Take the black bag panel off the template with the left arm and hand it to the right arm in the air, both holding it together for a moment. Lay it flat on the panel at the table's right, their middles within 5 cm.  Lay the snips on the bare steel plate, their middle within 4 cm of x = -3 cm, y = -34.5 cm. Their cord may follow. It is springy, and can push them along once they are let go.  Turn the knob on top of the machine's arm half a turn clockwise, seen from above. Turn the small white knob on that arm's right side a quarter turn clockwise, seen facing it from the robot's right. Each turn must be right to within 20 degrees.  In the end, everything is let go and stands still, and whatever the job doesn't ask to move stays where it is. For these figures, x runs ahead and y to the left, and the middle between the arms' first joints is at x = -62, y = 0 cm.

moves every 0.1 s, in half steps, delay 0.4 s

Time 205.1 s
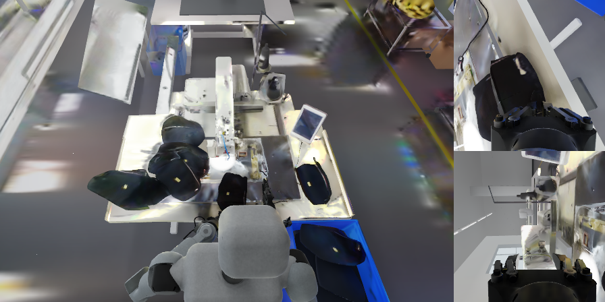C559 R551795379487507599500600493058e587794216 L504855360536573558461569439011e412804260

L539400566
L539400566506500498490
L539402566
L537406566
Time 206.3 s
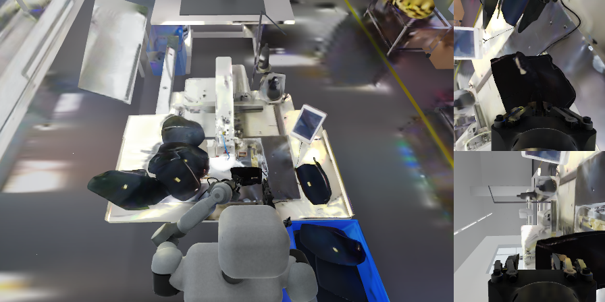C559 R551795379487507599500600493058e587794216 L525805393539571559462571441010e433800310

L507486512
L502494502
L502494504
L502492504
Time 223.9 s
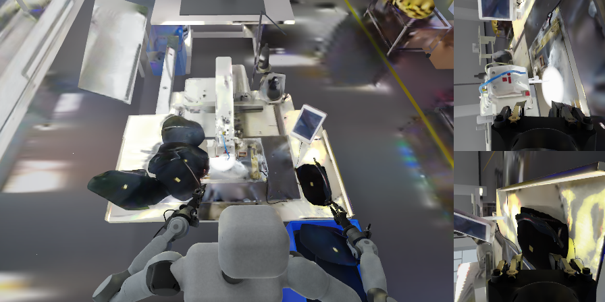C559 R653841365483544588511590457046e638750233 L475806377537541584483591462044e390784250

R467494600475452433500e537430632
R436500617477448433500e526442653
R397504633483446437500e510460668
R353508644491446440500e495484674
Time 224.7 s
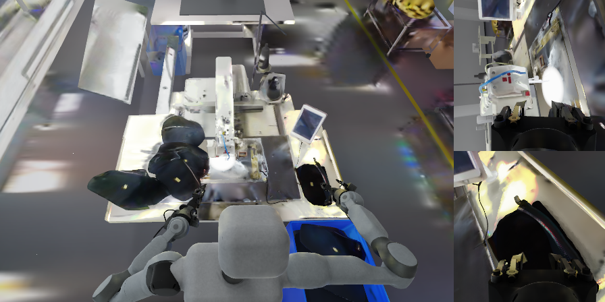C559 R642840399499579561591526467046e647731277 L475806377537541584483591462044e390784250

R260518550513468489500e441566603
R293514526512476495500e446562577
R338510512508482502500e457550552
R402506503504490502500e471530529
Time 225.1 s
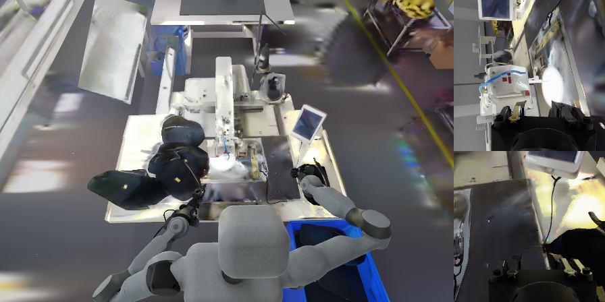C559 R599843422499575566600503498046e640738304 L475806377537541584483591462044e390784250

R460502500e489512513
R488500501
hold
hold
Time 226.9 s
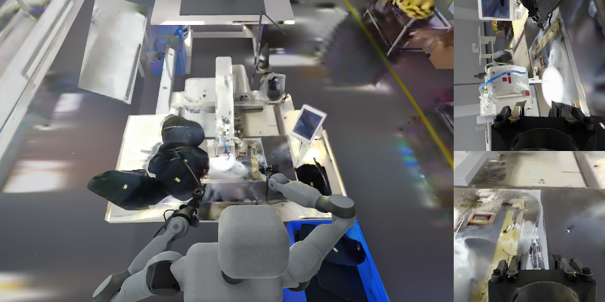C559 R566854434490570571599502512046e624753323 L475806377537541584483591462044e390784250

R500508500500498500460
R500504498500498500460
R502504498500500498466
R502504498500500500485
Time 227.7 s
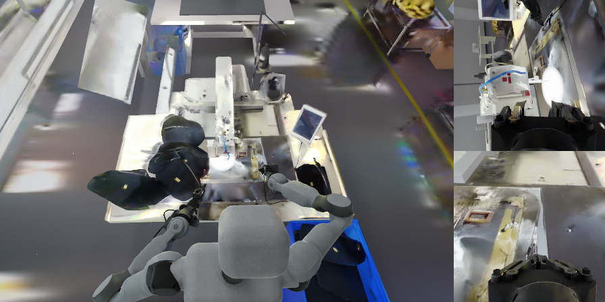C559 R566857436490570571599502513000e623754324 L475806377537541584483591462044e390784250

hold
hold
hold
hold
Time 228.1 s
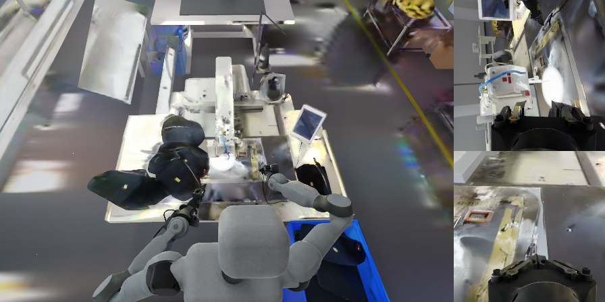C559 R566857436489570571599502513000e624754324 L475806377537541584483591462044e390784250

R499492488500500500523
R501482476500500500523
R505474474500500500540
R513468479502502498528
R516478493502502498517
R510488501502502498505
R512492505
R510494505
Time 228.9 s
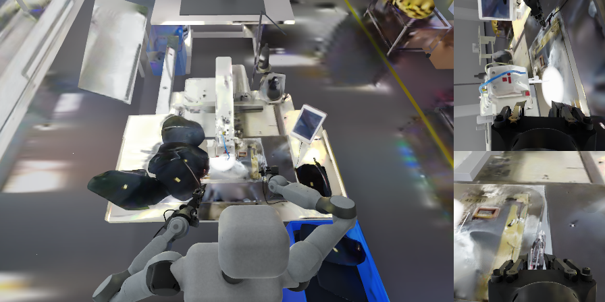C559 R565854430488570570599503514041e626752322 L475806377537541584483591462044e390784250

R510494507
R510494507
R508494508
R506496504
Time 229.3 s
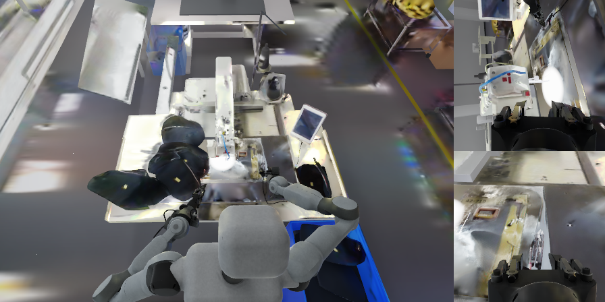C559 R565853429489570570599503514045e627752321 L475806377537541584483591462044e390784250

R504498502
hold
hold
hold
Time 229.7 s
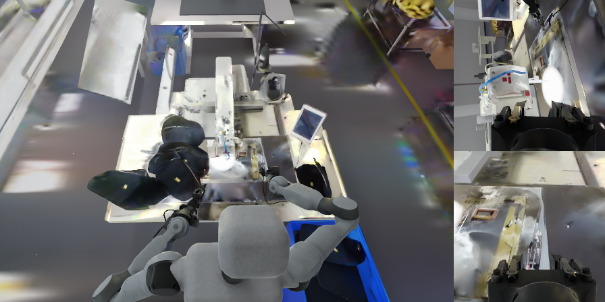C559 R566852430490570571599502513045e627751321 L475806377537541584483591462044e390784250

R494506506500514500500
R491512512500528500500
R476512505498516502500
R476514505498510502500
R494514508498516500500
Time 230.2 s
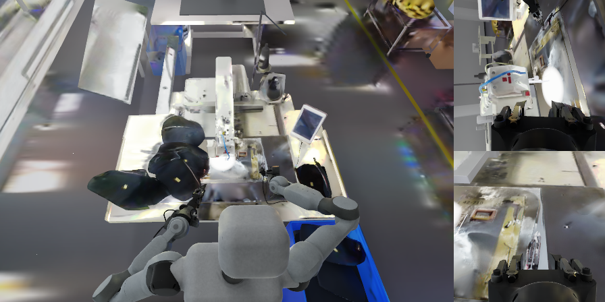C559 R568852431494569572600501507045e626752322 L475806377537541584483591462044e390784250

R486514505498514502500
R486514505500506502500
R494516504
R498516504
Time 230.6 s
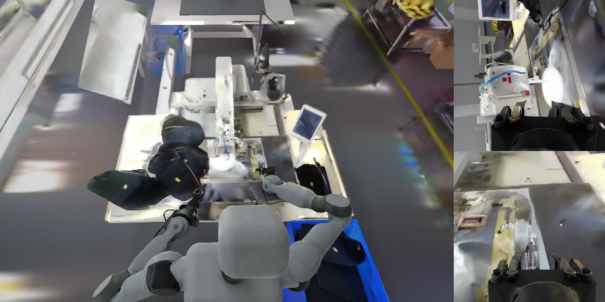C559 R566855432503570571600501494045e621756325 L475806377537541584483591462044e390784250

R496514504
R496510500500500500460
R496506498500498500460
R498504496498498500466
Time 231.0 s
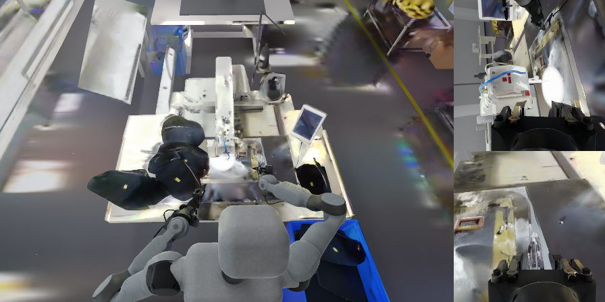C559 R565857434505570571600502491046e618758327 L475806377537541584483591462044e390784250

R498504496498500500485
R498504498498500500486
R498504498500500500486
R498504498
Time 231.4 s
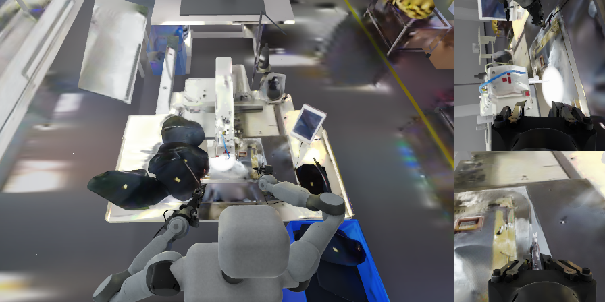C559 R565858434505570572600502491015e617759328 L475806377537541584483591462044e390784250

R498504496
R498502496
hold
hold
hold
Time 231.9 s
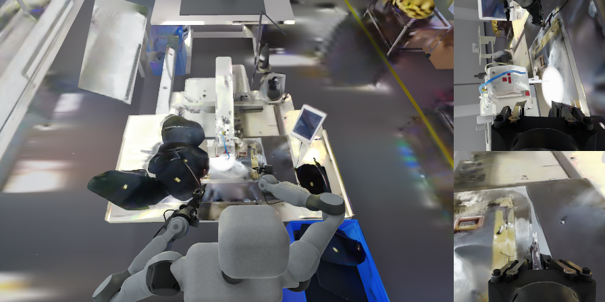C559 R565858434505570572600502491015e618758327 L475806377537541584483591462044e390784250

hold
R506476492
R513448485
R537450480502492500490
R559466477502486500490
R577486468500488498490
R577488468502488500490
R574490466502486500490
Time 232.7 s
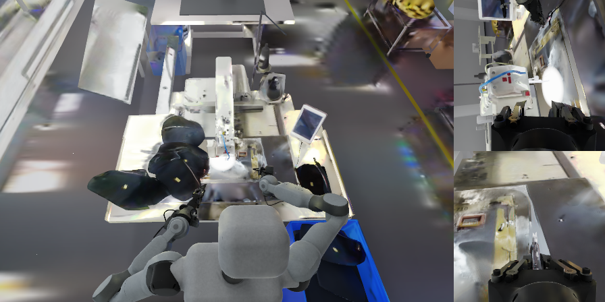C559 R565852430502570571600503495015e623755324 L475806377537541584483591462044e390784250

R576494466502488498490
R553492481
R541500486502498498490
R531504488502494500490
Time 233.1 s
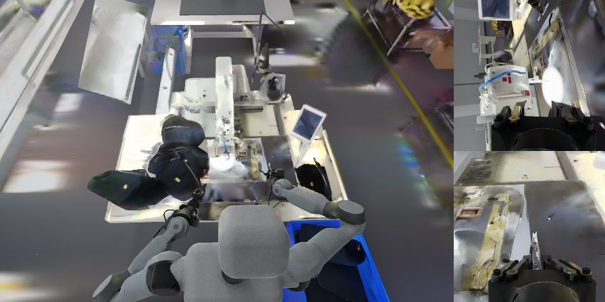C559 R577852422493571570600503507015e633749314 L475806377537541584483591462044e390784250

R537510486500494500490
R538506490
R526500499
R516504503
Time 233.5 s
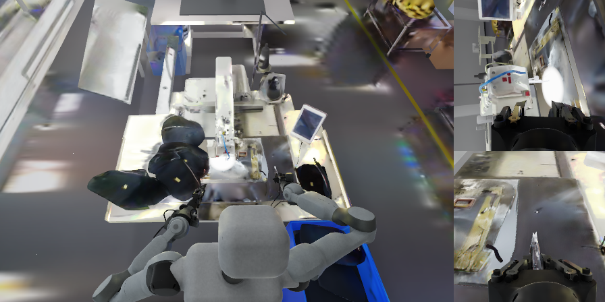C559 R585853417489570570599502513015e638746307 L475806377537541584483591462044e390784250

R510506505
R510510503
R506508504
R508508504
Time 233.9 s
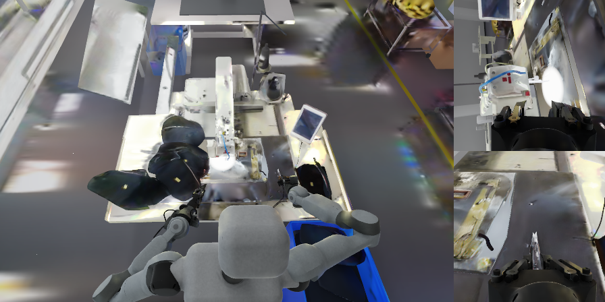C559 R589855415488571570599503514015e639745304 L475806377537541584483591462044e390784250

R508508504
R506506506
R504502504502498498530
R504500502502498498530
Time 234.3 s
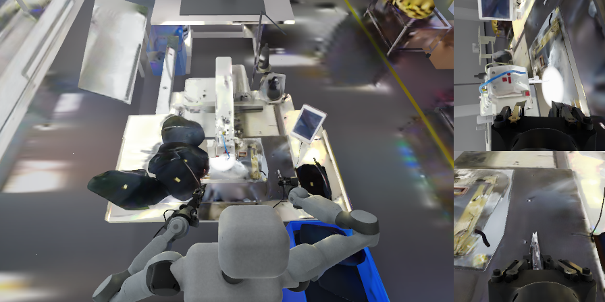C559 R590858415489571570599502514015e639746304 L475806377537541584483591462044e390784250

R504500502500500500524
R504496506502502500508
R506496506
R504496506
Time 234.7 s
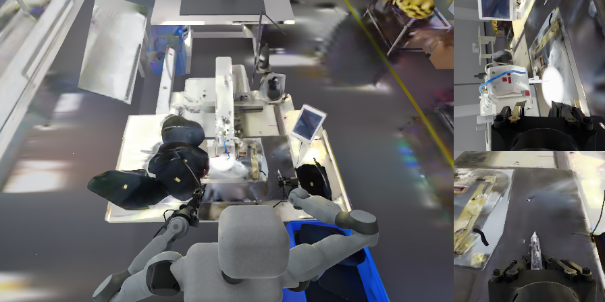C559 R590859414488570570599502515037e639746304 L475806377537541584483591462044e390784250

R502496506
R500496504
R500496504
R500496502
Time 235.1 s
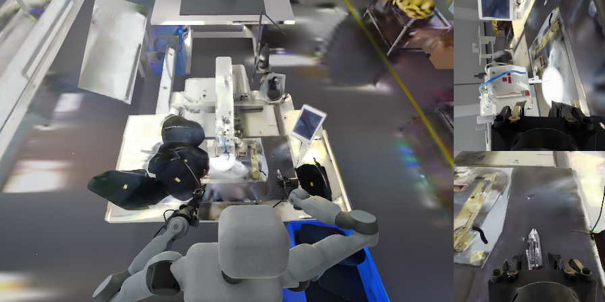C559 R591859415489570570599502514044e639746304 L475806377537541584483591462044e390784250

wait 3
R500464490
R497428480
R482404497504498502500
R467402516506498502500
R452404532510498503500
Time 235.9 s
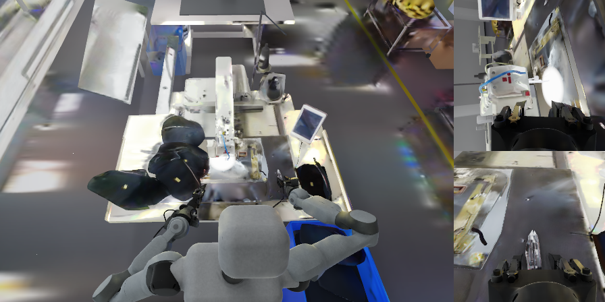C559 R591857414489570570599501514044e639745303 L475806377537541584483591462044e390784250

R440408541512496503500
R440412541510496501500
R434412541510496503500
R434410541510496503500
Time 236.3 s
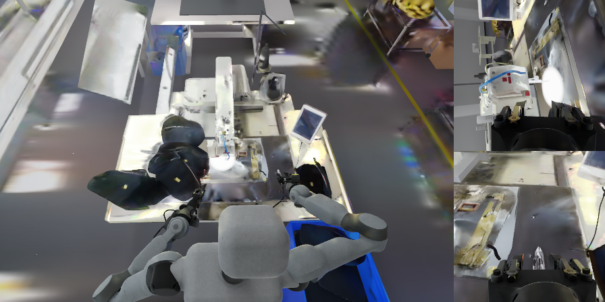C559 R585838416488567573599502515044e642740300 L475806377537541584483591462044e390784250

R434412541510496503500
R434410543510496503505
R434412541510496501505
R428414544512496501500
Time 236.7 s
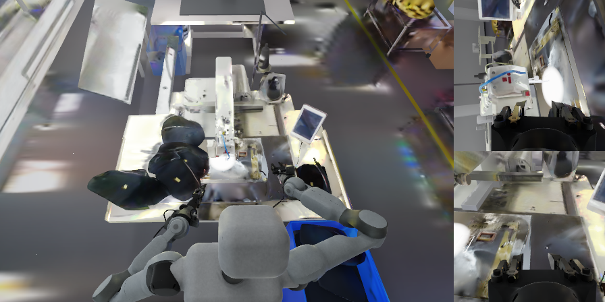C559 R574820424486562577599502517044e640739304 L475806377537541584483591462044e390784250

R422420544510494503500
R418430546508494504500
R418434552510498501500
R422450546508498502500
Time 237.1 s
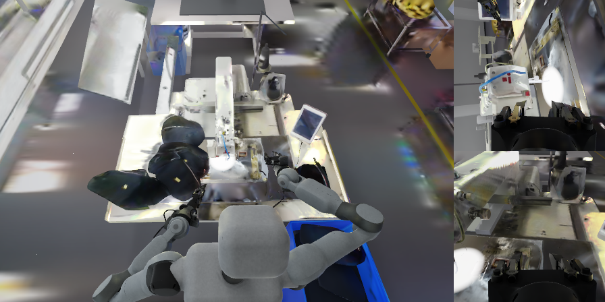C559 R562803433484555582598502518049e636738311 L475806377537541584483591462044e390784250

R426464538504496502500
R436470535504498500500
R459482522
R455486522502496502500
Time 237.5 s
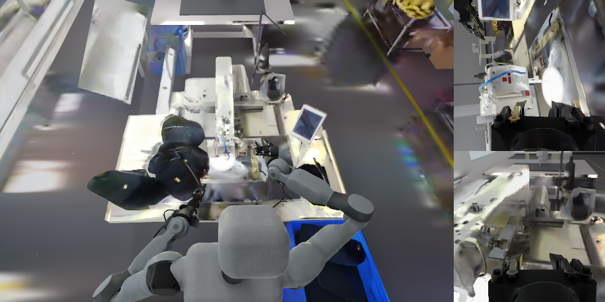C559 R547790442481550585598502520049e630738321 L475806377537541584483591462044e390784250

R449484531502498502500
R434476535504498502500
R455486520
R457488522502498500500
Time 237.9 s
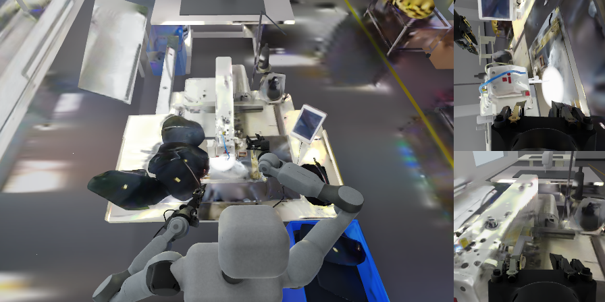C559 R538786448480548586598502521049e622737330 L475806377537541584483591462044e390784250

R450486533504500500500
R434480535506498502500
R455488520
R459496518
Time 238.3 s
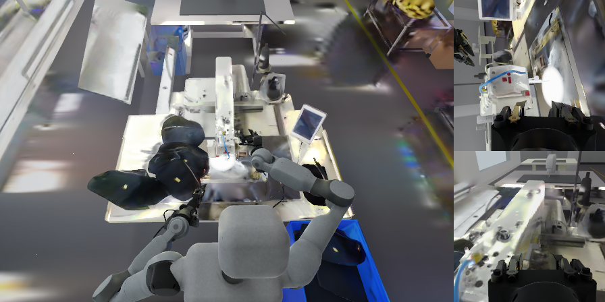C559 R529782454480546587598502522049e615738336 L475806377537541584483591462044e390784250

R457498522
R451498520
R467500514
R472504509
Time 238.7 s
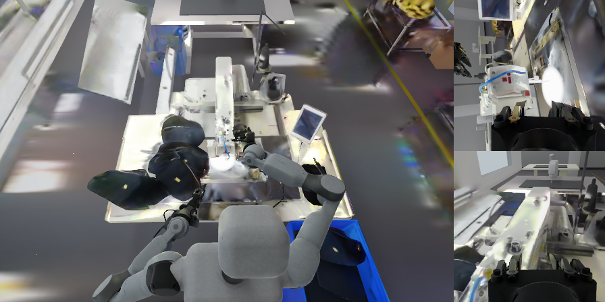C559 R519779459479543588597502522049e608738341 L475806377537541584483591462044e390784250

R476506509
R476508507
R480508505
R484508505
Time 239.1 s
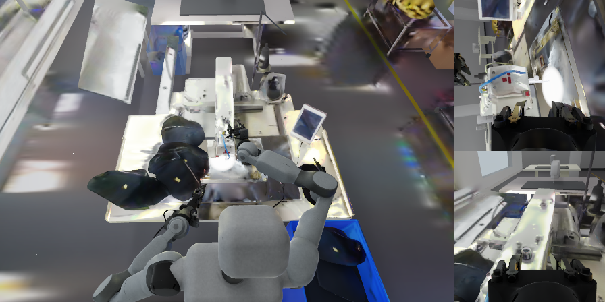C559 R512779463479543588597502523049e602738345 L475806377537541584483591462044e390784250

R484508505
R486508505
R484510505
R490508502
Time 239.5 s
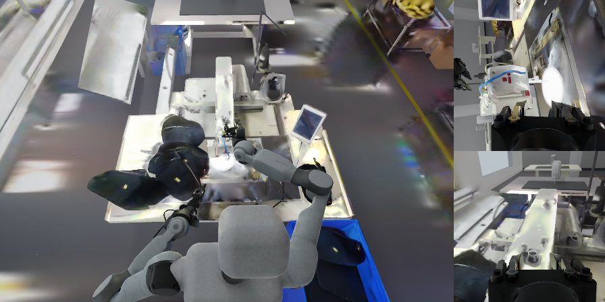C559 R508779464478543588597502523049e598738347 L475806377537541584483591462044e390784250

R494506500
R500506500
R500506500
R500506500
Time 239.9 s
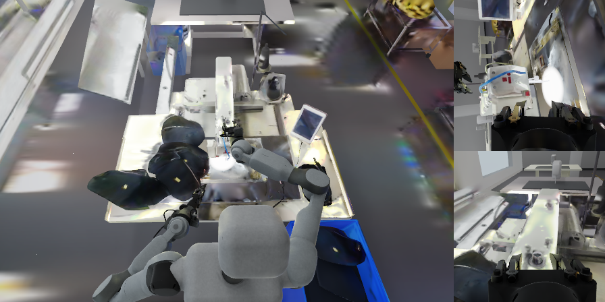C559 R506780465478543588597502523049e596739348 L475806377537541584483591462044e390784250

R500506500
R500506498
R500504498
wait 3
R500506508500484500500
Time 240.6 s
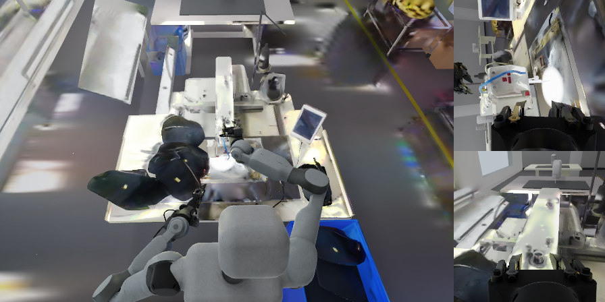C559 R506780465479543588597502523049e596739348 L475806377537541584483591462044e390784250

R501510516502468500500
R525512527502468498500
R529512527500470498500
R523508527500470498500
R521508529500468498500
R521510529500468498500
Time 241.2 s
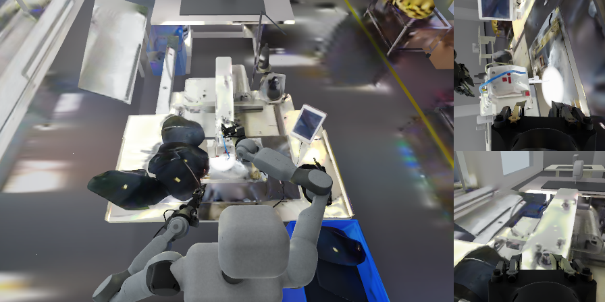C559 R503783466461542582591502542049e600738346 L475806377537541584483591462044e390784250

R522510531502470498500
R511510527502470498500
R505510524500472498500
R503506520500482500500
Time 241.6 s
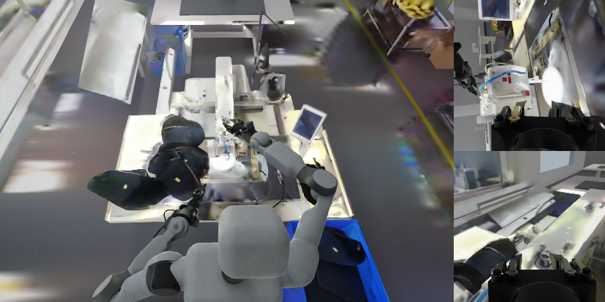C559 R505785470441543568576502564049e601736345 L475806377537541584483591462044e390784250

R499504518502488500500
R493508510502488500500
R491512510500488498500
R491512510500488498500
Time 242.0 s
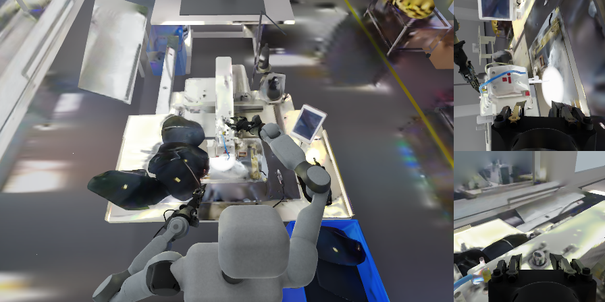C559 R506787474429543555562502579049e595735348 L475806377537541584483591462044e390784250

R491506510500492500500
R496504506
R498502504
hold
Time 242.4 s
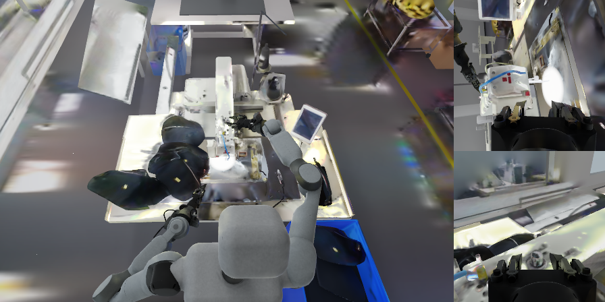C559 R504788475423543548554501584049e588736351 L475806377537541584483591462044e390784250

hold
hold
hold
R502498498500500500486
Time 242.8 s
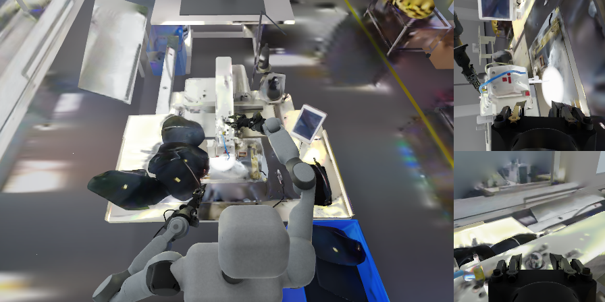C559 R504789476423543547553502585049e584737352 L475806377537541584483591462044e390784250

R502498496502498500486
R502498498502500500468
R504498500500500500475
R502498500500500500484
R500498500500500500492
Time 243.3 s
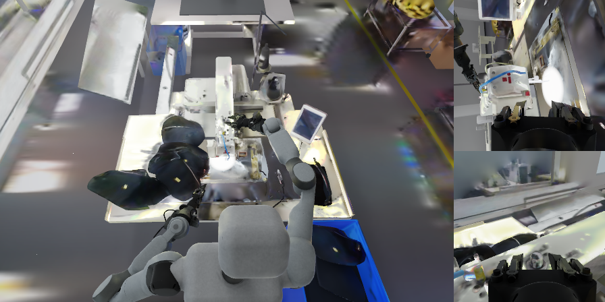C559 R503789476423543547552501585038e584737352 L475806377537541584483591462044e390784250

R500498500500500500492
R500498500500500500492
R496498494500506500490
R493498488500512500490
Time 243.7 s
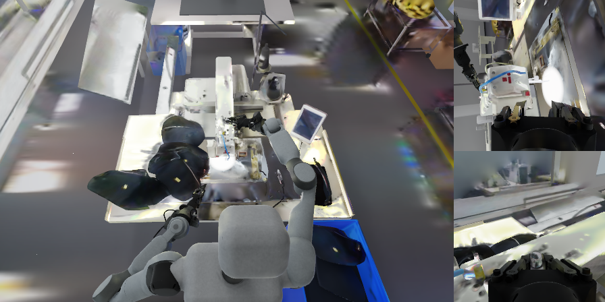C559 R504789476423543547552501585021e586737351 L475806377537541584483591462044e390784250

R491498488500518500490
R489498487498520500490
R489498487498522502490
R487498487498524502490
R485498489498526502490
R485498489498528502490
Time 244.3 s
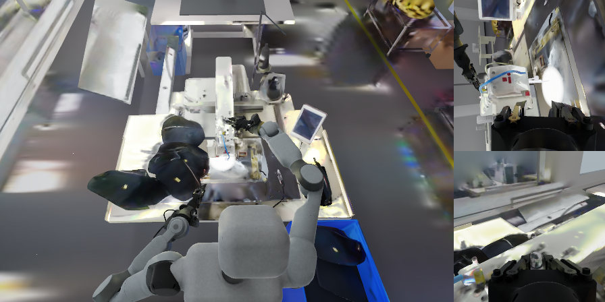C559 R504789476431543558564500576021e593736349 L475806377537541584483591462044e390784250

R486498491500532502490
R486498493500532502490
R486498493498532502490
R486498495498534502490
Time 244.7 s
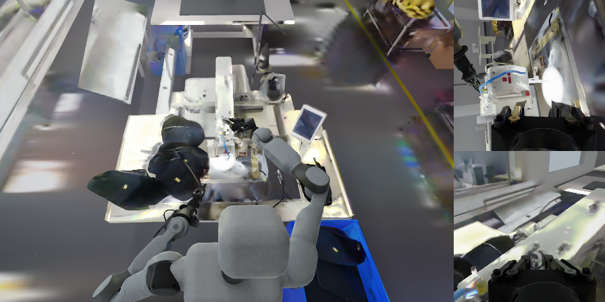C559 R504789476446543572580500560021e596738348 L475806377537541584483591462044e390784250

R488498497500534502490
R488498499500532502490
R490498499500530502490
R492498500500528502490
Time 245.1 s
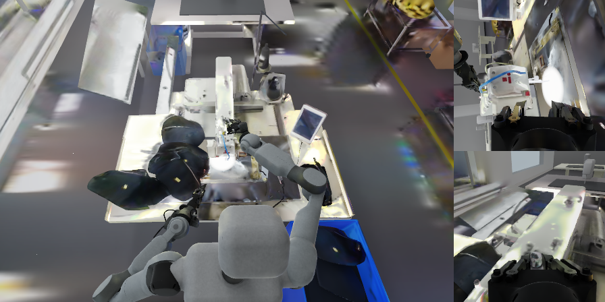C559 R505789476467543584593500537021e592741349 L475806377537541584483591462044e390784250

R494498500500526502490
R496498500500524502490
R498498500500520502490
R502498500500516502490
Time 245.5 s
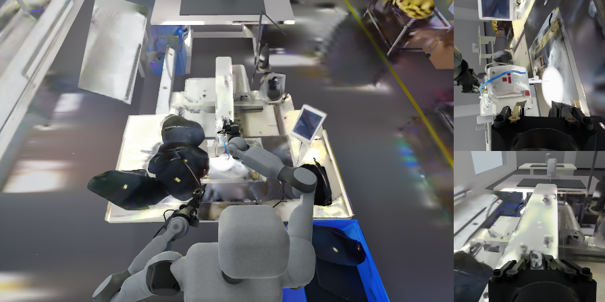C559 R505789476487543589599501514021e583744351 L475806377537541584483591462044e390784250

R502498500500508500490
R500498500
hold
hold
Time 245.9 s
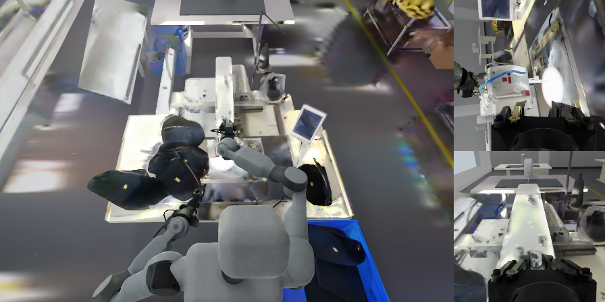C559 R505789476500543590600501500021e576745353 L475806377537541584483591462044e390784250

R502498502500502500518
R502498502500502500518
R500500500500502500514
R500500500500500500505
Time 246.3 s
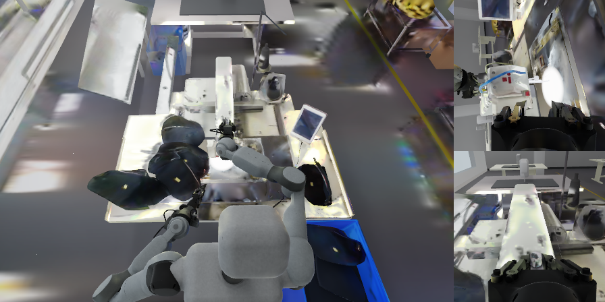C559 R505789476500543590600501499021e575745353 L475806377537541584483591462044e390784250

hold
hold
hold
R504500500500486500508
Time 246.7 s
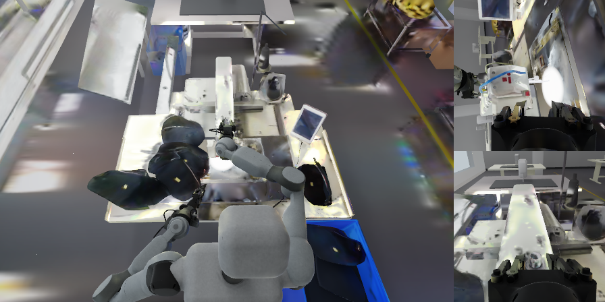C559 R505789476501543590600501498038e575745353 L475806377537541584483591462044e390784250

R510500501500472500508
R524500505500470500506
R522502505500470500500
R514500503502468498500
R516502503502468498500
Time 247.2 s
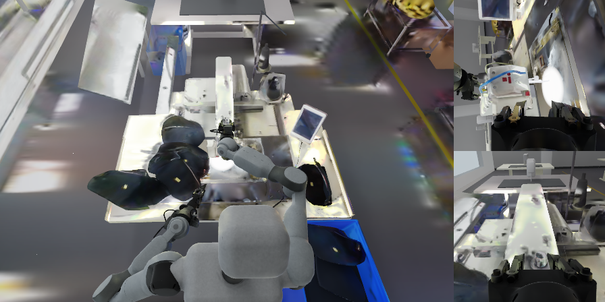C559 R504789476490543590599502510044e580744352 L475806377537541584483591462044e390784250

R514502503500466498500
R516502507500464498500
R518500509500466498500
R518502509500468498500
